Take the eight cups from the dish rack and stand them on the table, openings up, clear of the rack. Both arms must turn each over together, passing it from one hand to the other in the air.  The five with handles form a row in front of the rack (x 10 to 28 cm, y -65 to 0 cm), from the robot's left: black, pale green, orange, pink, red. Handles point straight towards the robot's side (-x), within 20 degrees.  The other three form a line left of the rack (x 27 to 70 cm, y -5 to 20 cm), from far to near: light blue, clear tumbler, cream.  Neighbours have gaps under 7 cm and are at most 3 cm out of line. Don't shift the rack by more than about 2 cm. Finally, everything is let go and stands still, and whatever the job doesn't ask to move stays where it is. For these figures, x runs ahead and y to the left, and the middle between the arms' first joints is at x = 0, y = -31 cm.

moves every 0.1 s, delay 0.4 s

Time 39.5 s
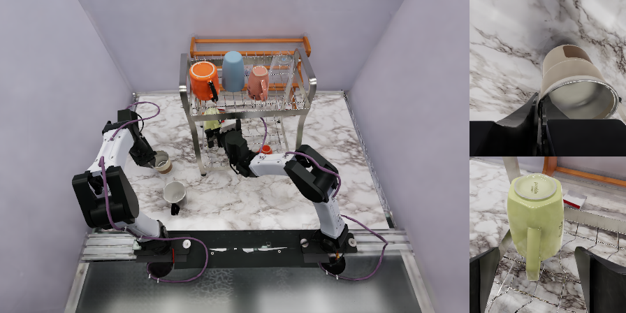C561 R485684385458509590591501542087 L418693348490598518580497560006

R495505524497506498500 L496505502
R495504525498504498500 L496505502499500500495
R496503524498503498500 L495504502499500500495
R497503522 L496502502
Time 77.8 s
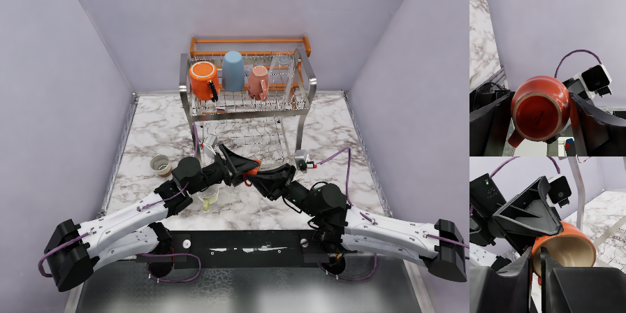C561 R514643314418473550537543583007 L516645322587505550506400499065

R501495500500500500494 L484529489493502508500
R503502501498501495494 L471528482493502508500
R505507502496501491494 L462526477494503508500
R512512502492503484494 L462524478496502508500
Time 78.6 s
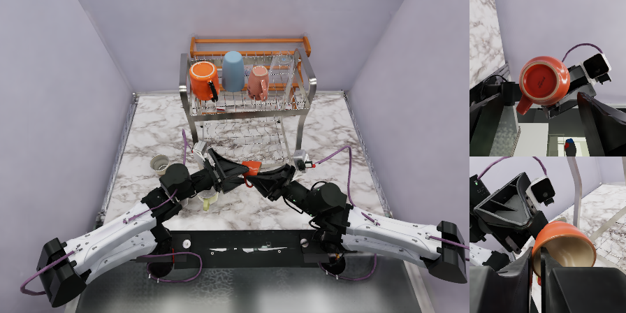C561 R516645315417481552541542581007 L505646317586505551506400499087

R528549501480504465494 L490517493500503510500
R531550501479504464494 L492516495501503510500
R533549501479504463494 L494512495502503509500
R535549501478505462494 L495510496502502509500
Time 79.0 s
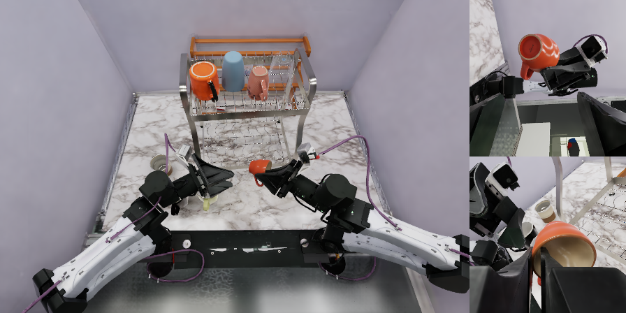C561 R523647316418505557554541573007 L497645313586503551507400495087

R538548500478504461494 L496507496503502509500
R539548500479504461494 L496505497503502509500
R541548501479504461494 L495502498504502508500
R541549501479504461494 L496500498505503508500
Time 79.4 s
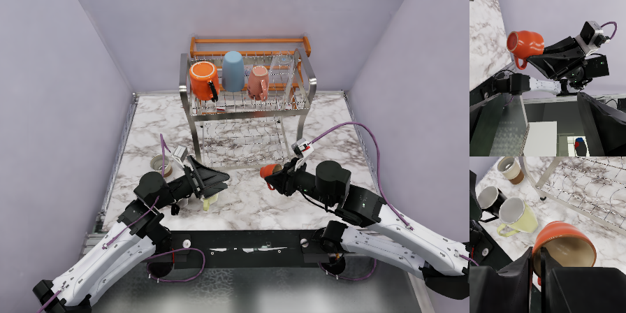C561 R532657319430541558571535561007 L494647313586506551511401492087

R541548501479504461494 L496499497505503508500
R539555504480504463494 L497498497506503508500
R536561507482503466494 L497497497507503508500
R529562506487502474494 L497498498506503508500
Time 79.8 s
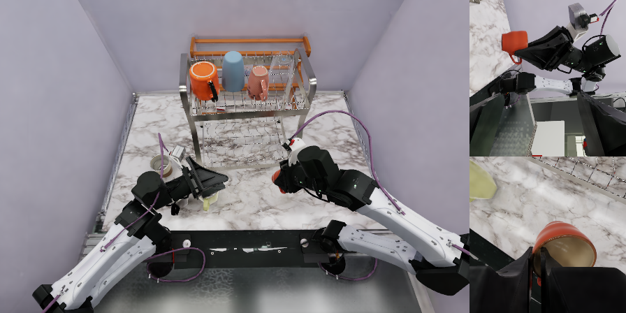C561 R541669320454574549584520550007 L493647312585507552515402488087

R522562503491501481494 L497498499506502507500
R517549496494499487494 L498499499504502506500
R513533495497499491494 L499501500503502505500
R509516498499498494494 L500502500501502504500
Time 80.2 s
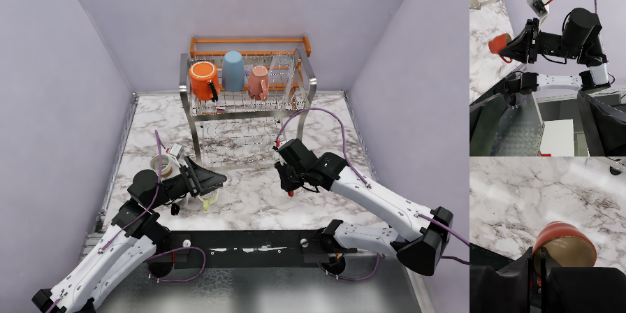C561 R548685323482592533590502543007 L492644312586506551519404481087

R508510499500498495494 L500502500500501504500
R509508498500498495494 L501502499500501503500
R510508497499499494494 L501502499500501503500
R511508496499499494494 L501502499500501503500
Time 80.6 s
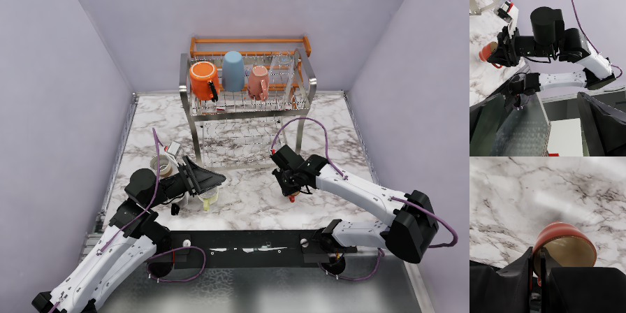C561 R551696322489595528590498543007 L491643312586506551520405476087

R511508496499499494494 L501502500500501503500
R510507496499499494494 L501502500499501503500
R508505497499499495494 L501502500499501503500
R505502498499499497494 L501504500498501502500
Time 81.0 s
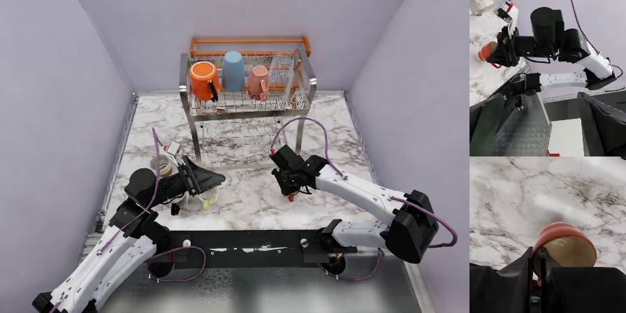C561 R550696322488595529590498543007 L491643312586505551521405476087

R504502498 L501504499
R503501497 L500503499
R502501497
R502501497
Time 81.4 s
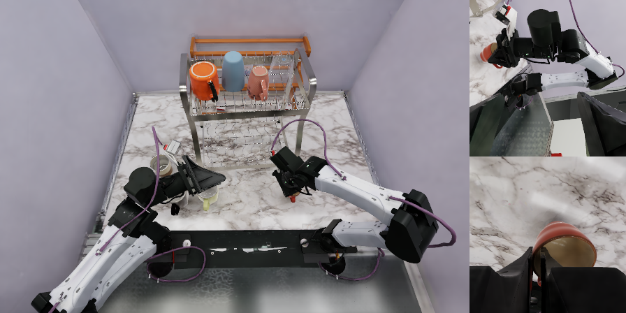C561 R552697322491595529590495544007 L491643313586507551523406475087

R501500498
hold
hold
hold
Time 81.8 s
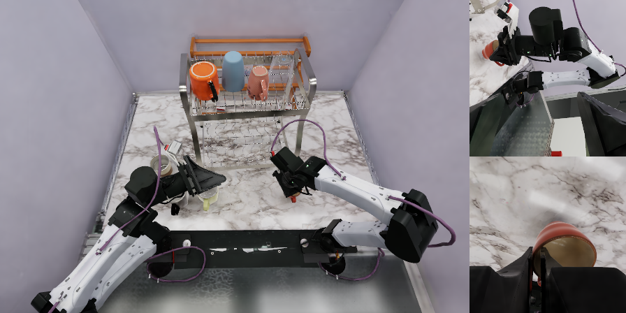C561 R553698322492596528589494544007 L491643312586508550523406476087

hold
R498502501503500501494
R498505502506501501494
R498507503508501501494
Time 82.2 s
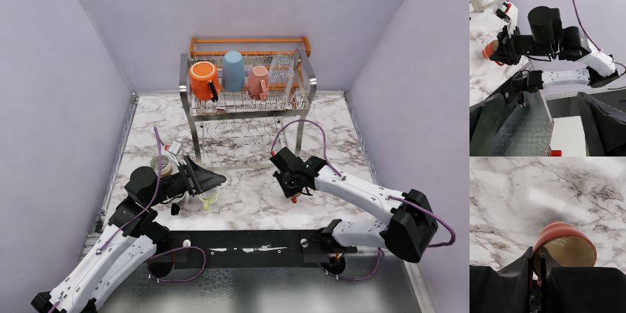C561 R553698321493596527589494544007 L491643312586508550523406476087

R495505506509501502494
R492502508508501504494
R490499510508501505494
R491500509506502505494
R492502508506502505494
R492502507505501504494
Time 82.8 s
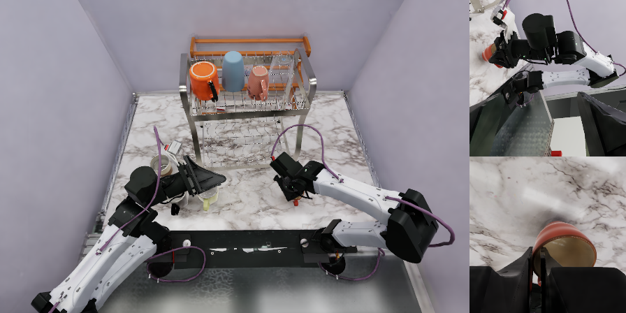C561 R555702320496596529589490545007 L491643312586508550523406476087

R492503506505501504494
R492503507505501504494
R492503506504501504494
R492504506504501504494
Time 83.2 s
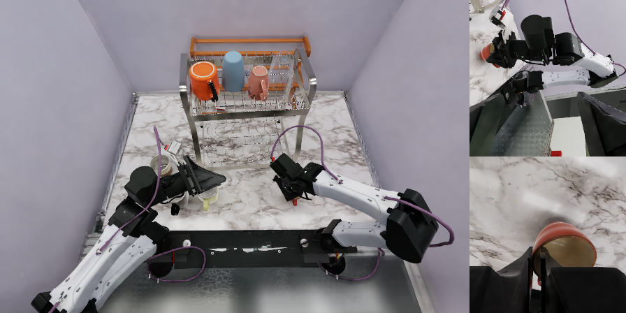C561 R555704320495595530589490545007 L491643312586508550523406476087

R500500500500500500494
hold
R500499500
R499498499
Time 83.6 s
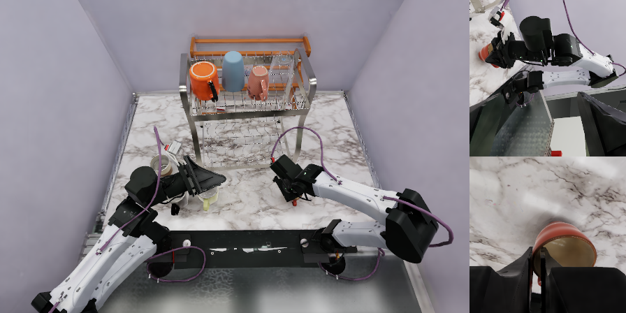C561 R555704321495595531589490545007 L491644312586508550523406476087

R499497499
R499496499
R499495499
R498494499
R498494499
R499494499500500500529
R499494500500500500529
R498494500500500500526
R496494503
R495494504502500502500
R496497503
R497498502
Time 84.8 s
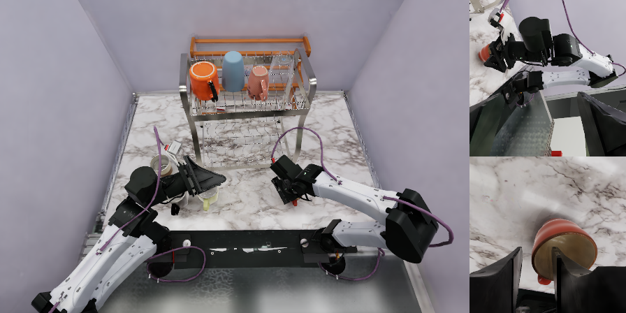C561 R556704320497596529589489545035 L491644312586508550523406476087

R498497501
R499495500
R501487499500500500500
R503480497499501499500
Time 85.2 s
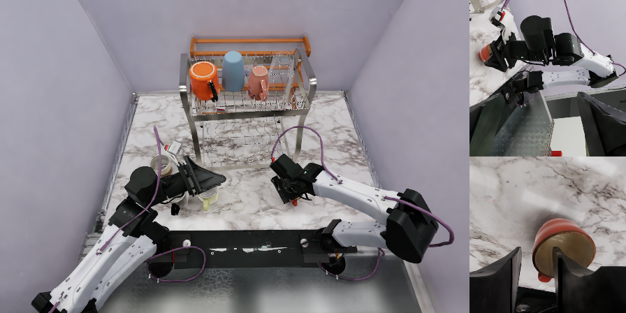C561 R555703320496595530589490545035 L491644312586508550523406476087

R505471496
R507467495498501497500
R507455496500501498500
R505445498503501498500
R502433502507501502500
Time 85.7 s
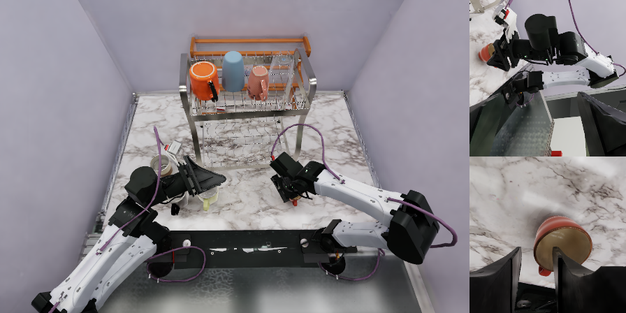C561 R554698321495595531589490545035 L491644312586508550523406476087

R500427504511501504500
R498427509514501506500
R496428513516501507500
R492429518518502509500
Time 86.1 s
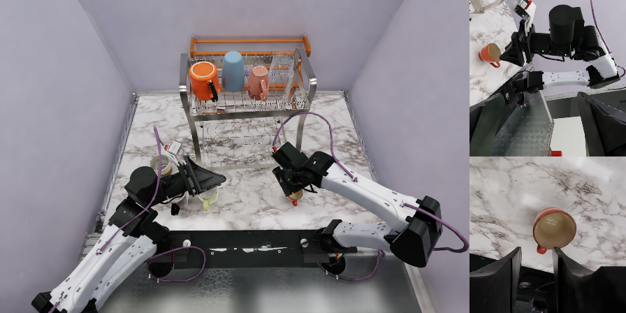C561 R553681323493593536589489545035 L491644312586508550523406476087

R489428523520502510500
R485426527522502512500
R483426531522502512500
R481428535522502512500
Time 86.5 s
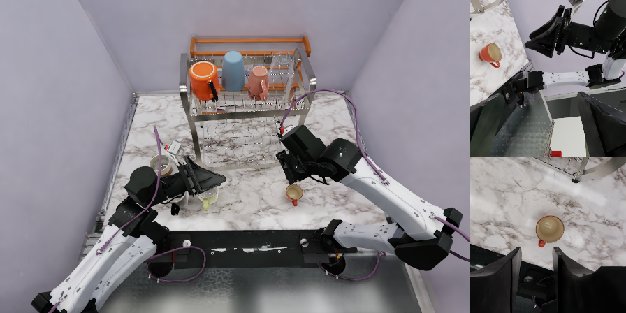C561 R550656327483584552590491543035 L491644312586508550523406476087

R479428538523502512500
R476428541524502513500
R473425545526501514500
R469431553525501515500
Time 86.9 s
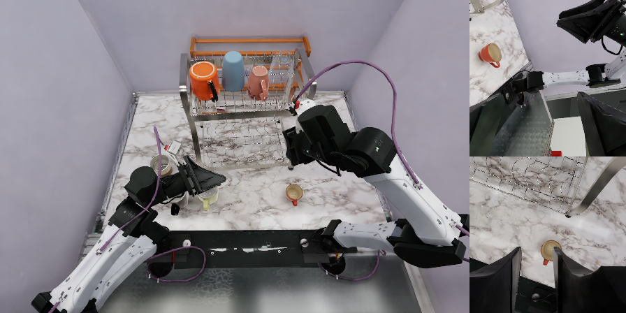C561 R546632334473567569592496540035 L491644312586508550523406476087

R466437559524501515500
R467464564517502510500
R468487565511501507500
R476505551505500502500
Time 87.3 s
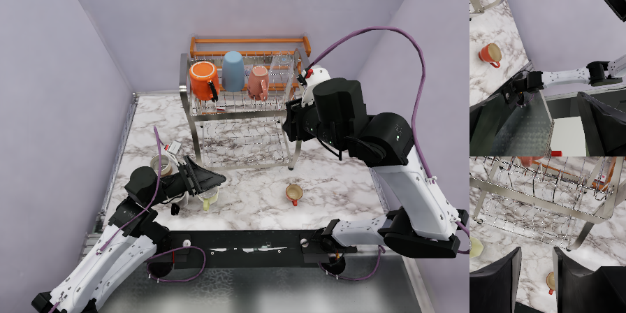C561 R539612343465546582592500539035 L491644312586508550523406476087

R483512538502499500500
R489505522
R492498513503498502500
R492497511503498502500
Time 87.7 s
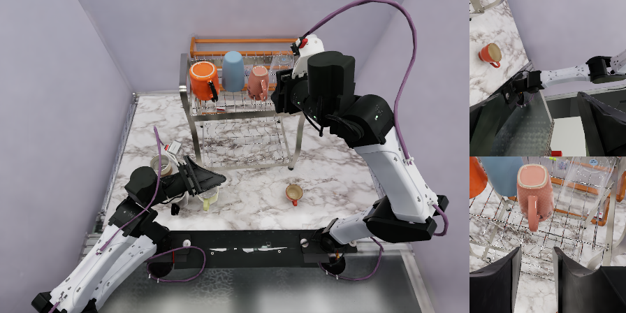C561 R532608360467536587594502534035 L491644312586508550523406476087

R492498510503498502500
R493498510503498502500
R493498510503498502500
R493500509
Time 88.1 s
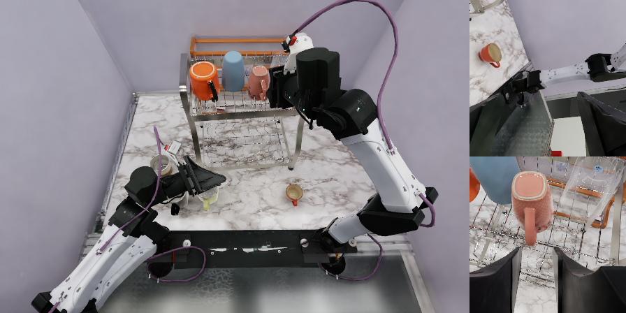C561 R531609363468536587594501534035 L491644312586508550523406476087

R494503507
R495505505
R498504502
hold
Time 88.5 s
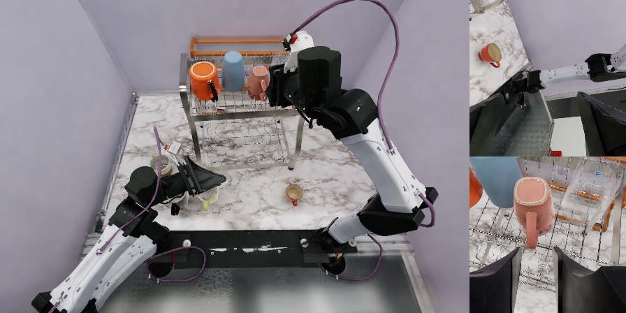C561 R530608364467534588594502535035 L491644312586508550523406476087

hold
R502499499
R502499499
R502499499
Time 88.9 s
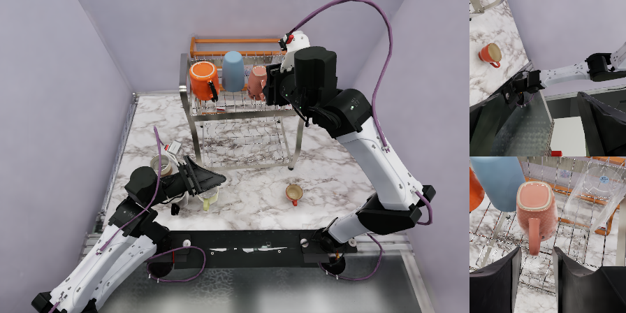C561 R528609366465534588593502536035 L491644312586508550523406476087

R501499499
R501499498
R501499499
R501499499
R501499499
R501499499
R501499499
R501499499
R501499499
R501499499
R500497500500500501540
R499495501501500501540
R495497508502499502538
R491498515503498502512
R487500522503498502508
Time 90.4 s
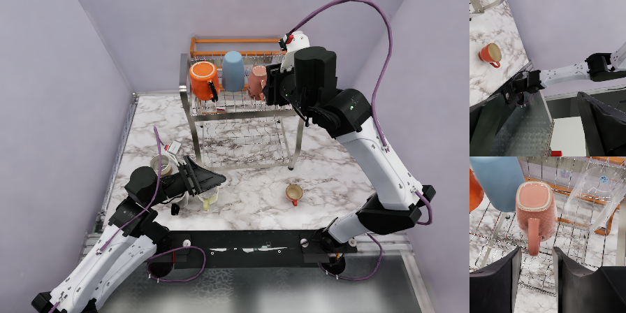C561 R528609366466534588593502536046 L491644312586508550523406476087

R483503528504497502500
R481504531504497502500
R482501531504497503500
R484500530504497503500
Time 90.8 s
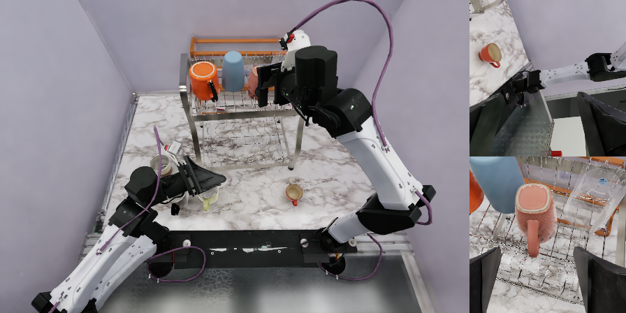C561 R529609368466532588593502535084 L491644312586508550523406476087

R484500529504498502500
R485500527503498502500
R486501524503498501500
R489503519501499501500
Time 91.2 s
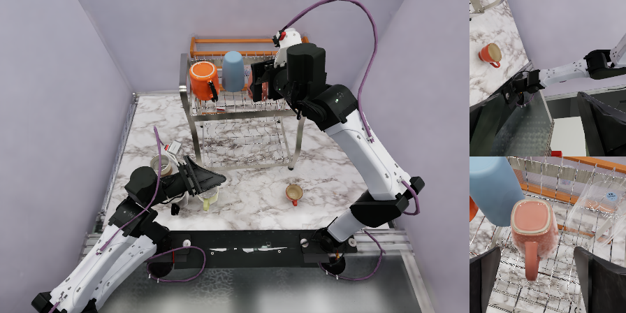C561 R525613376465532588593502536084 L491644312586508550523406476087

R492506514500499500500
R494502510
R495499507
R496497505
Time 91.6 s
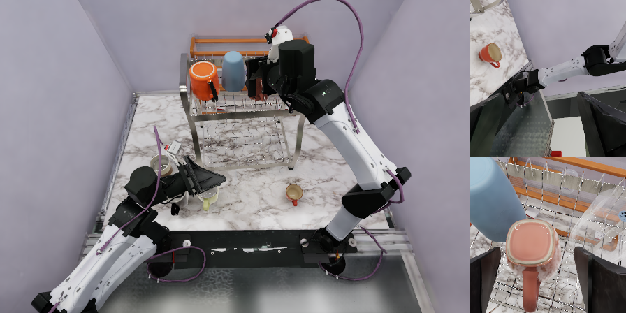C561 R522616383465533588593502537084 L491644312586508550523406476087

R496496504
R496497504
R496497504
R496497504
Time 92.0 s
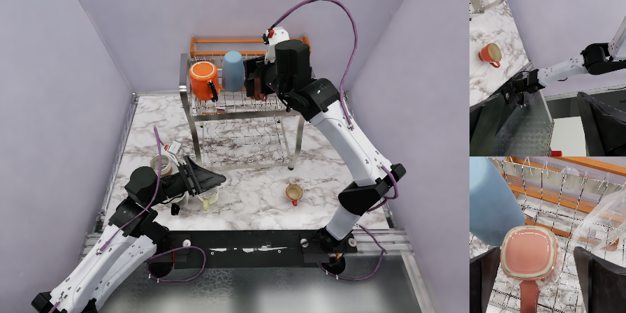C561 R521617384465534587593502537084 L491644312586508550523406476087

R497498504
R498498503
R499498501
R500498500
hold
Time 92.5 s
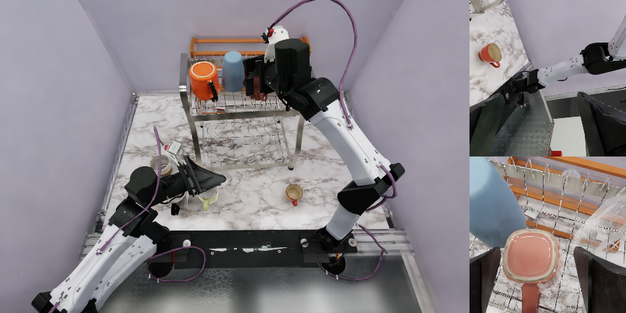C561 R520617385464533587593502537084 L491644312586508550523406476087

hold
hold
hold
hold
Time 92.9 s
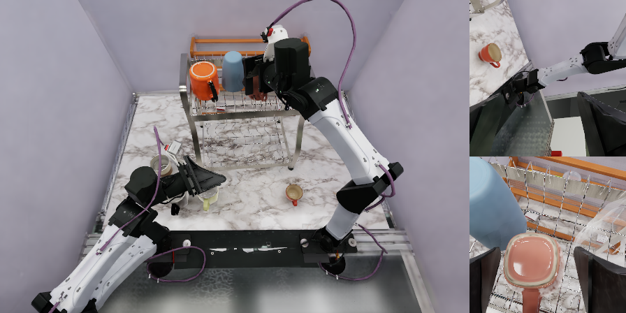C561 R520616385464532587593502538084 L491644312586508550523406476087

R500500499500500500460 L500500500500500500460
R500500499500500500460 L500500500500500500460
R501500499500500500460 L500500500500500500460
R500500499500500500460 L500500500500500500486
R500500499500500500460 L500500500500500500491
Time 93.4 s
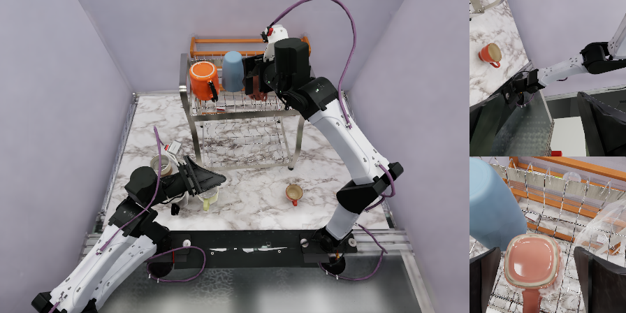C561 R520616385464532588593502538074 L491644312586508550523406476077

R500500499500500500460
hold
hold
hold
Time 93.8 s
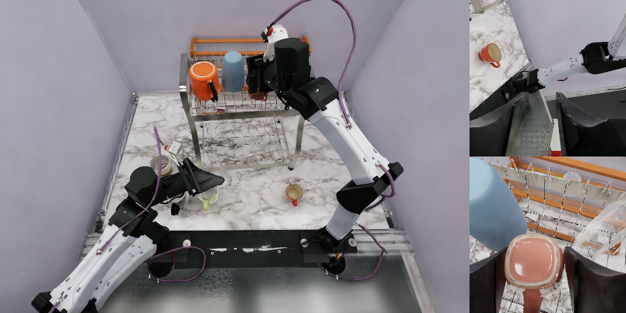C561 R520616385464532587593502538061 L491644312586508550523406476037

R501499499 L500498500501500500500
R501497498 L500496500502500500500
R501486498503499502490 L501491500504501499500
R501475497505499504490 L502486499506502498500
R501463500507497507490 L503481500509502498500
R501452502508495511490 L504476500512503498500
R506433508512493517490 L504474500513503498500
R510426512514492522490 L504470499515504498500
R507436502509494528490 L504465498517505497500
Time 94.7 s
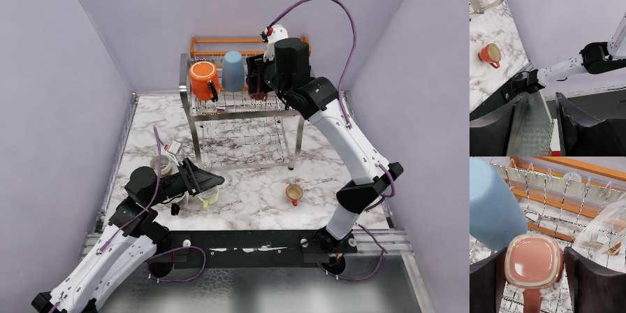C561 R520615385463531587592503538061 L491643312586507550522406475037

R500448490503494533490 L505462497519505497500
R495459469498496539490 L505462498520505497500
R499459451496498543490 L506461498520505497500
R505459435496501545490 L506462497520505497500
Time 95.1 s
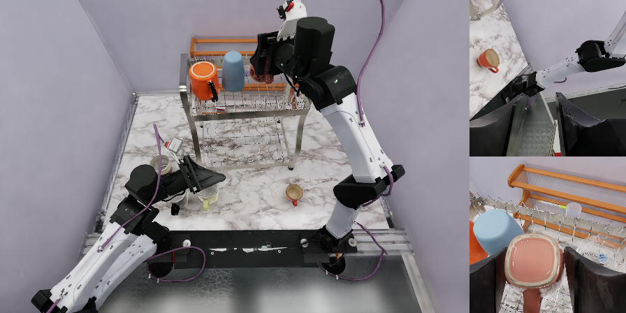C561 R524596389456513589589513543061 L492640313587503549521407469037

R507450427498503547490 L505463497519505497500
R508456427498504548490 L505464496519505497500
R509468433496506548490 L504465496519505497500
R508485440492506547490 L504465497519504497500
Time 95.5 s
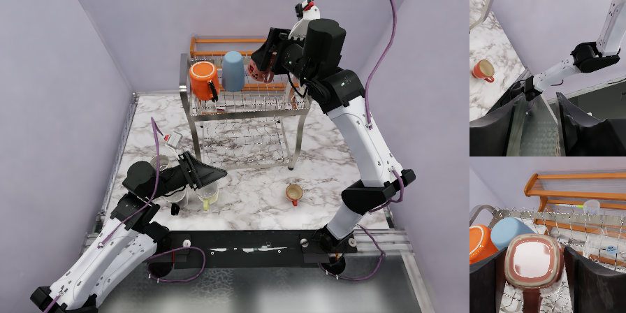C561 R523598381452512587582541540061 L494633315588496547519411458037

R507495444490506546490 L504465497519504497500
R507502447488506546490 L504465497519504497500
R510506447487506546490 L504465497519504497500
R511508448486506545490 L504466497518504498500
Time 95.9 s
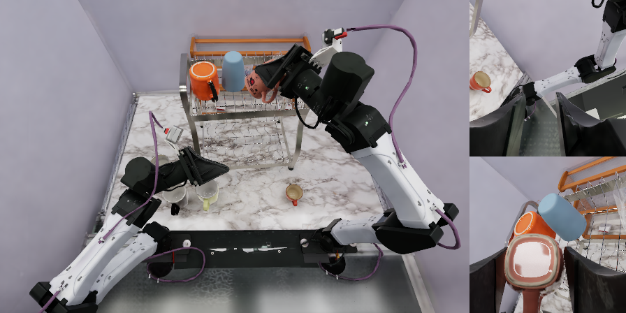C561 R523594356451500587562570535061 L495628315589490544516416448037

R512511450485506545490 L503467497518503498500
R510512455486504539490 L503469497517503498500
R508515461487503534490 L502473497515502498500
R505511472490502524490 L502481498511502499500
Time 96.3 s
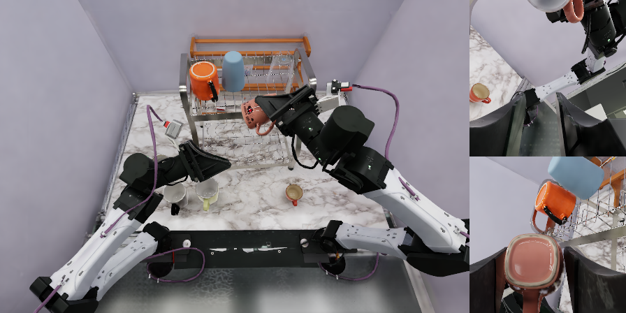C561 R521603336452497587536590523061 L497622316590484540513422439037

R502507479493500516490 L501488500507501500500
R502499491495501511490 L500490499506501500500
R504495498497502509490 L500490499505500500500
R504494501497502507490 L500489497506501500500
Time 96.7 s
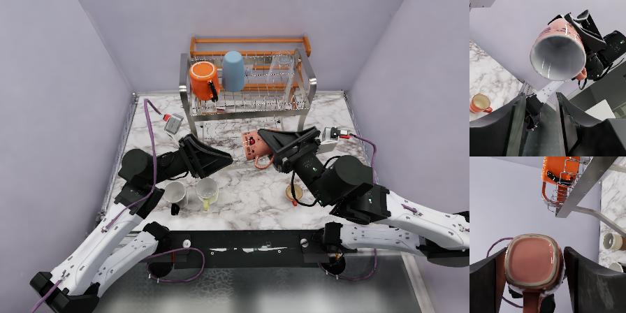C561 R520612319449496586511599512061 L498617316591479536511427432037

R503494501498502506490 L500488497506501500500
R502495500498501505490 L500488497506501499500
R502495500499501505490 L500488497506500499500
R501496499499500504490 L500490497505500499500
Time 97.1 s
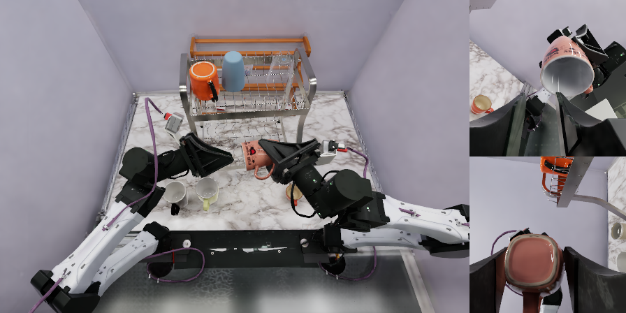C561 R520612317450495586506599509061 L498618317591480536511427432037

R500496499499500503490 L500492497504500500500
L500496498
hold
L500502500
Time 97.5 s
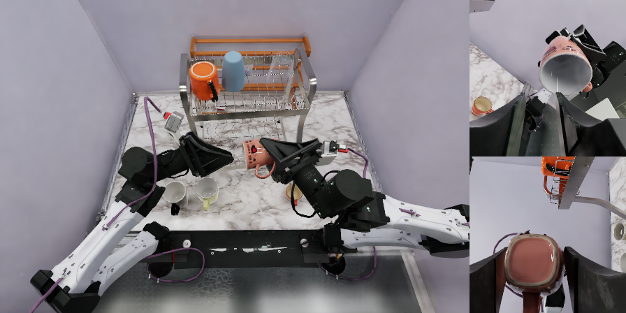C561 R521611317451495587503600508061 L498616317591479535511430430037

L501503500
L501503500
L501503500
L500503501
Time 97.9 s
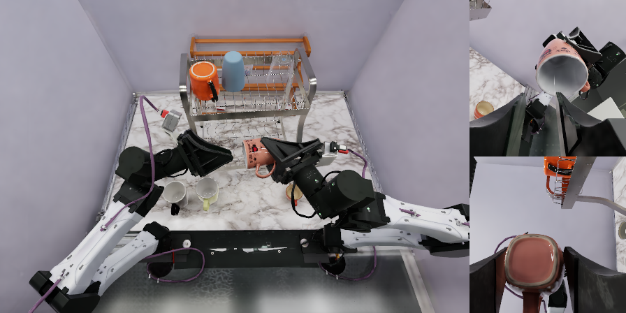C561 R521611317451494587501600507061 L498614316591477535511432428037

L500503501
L500503501
L500502500
L500502500
L500502500
L501502500
L501502500
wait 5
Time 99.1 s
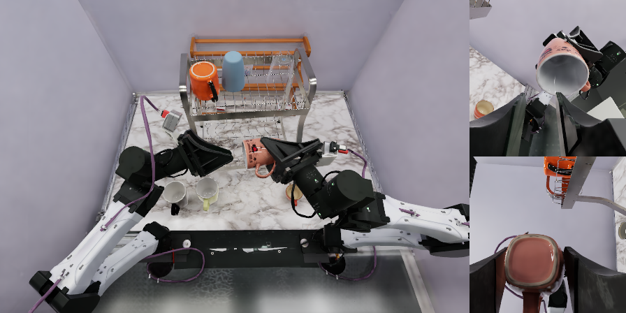C561 R520611317451494587501600507061 L498615316591478535511431428037

hold
L505494502501500499507
L510488504503499498507
L516486507503500497505
L519483509504499497500
L519482509505498497500
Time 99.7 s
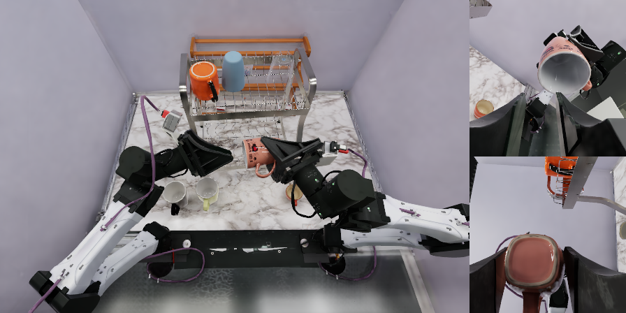C561 R521611317451494587501600507061 L498615316591478535511431428038

L519482507506498496500
L517484505506498496500
L515485504506497496500
L511488503504498497500
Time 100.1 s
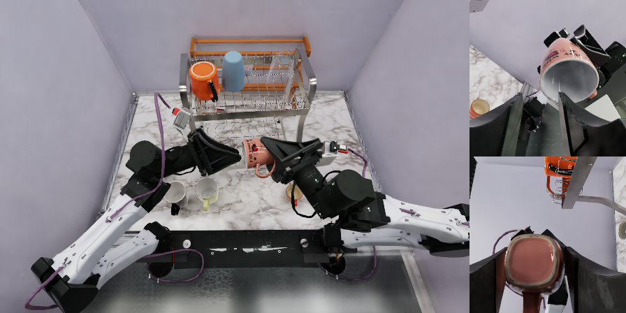C561 R520611317451495587501600507061 L505616319593481533510429431043

L508490501504499498500
L503488501504498497500
L500486501505498497500
L499486501505498497500
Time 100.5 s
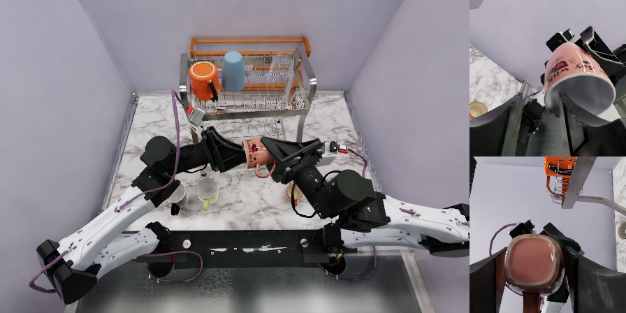C561 R520611317451495587501600507061 L511618319593483531510428431043

L499486501505498497500
L499486501505498497500
L499486501505498497500
L499487500504499497500
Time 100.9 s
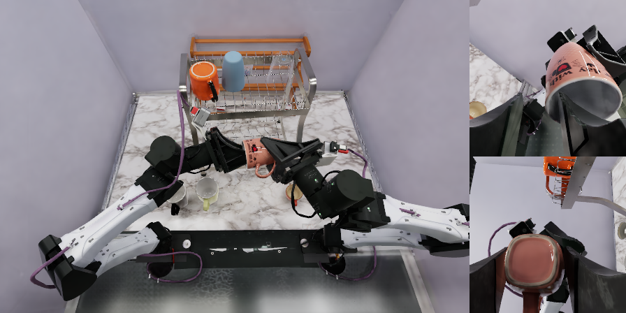C561 R520611317451495587502600507061 L512618319593483531510428431043

L499490500503499497500
L500495500
hold
hold
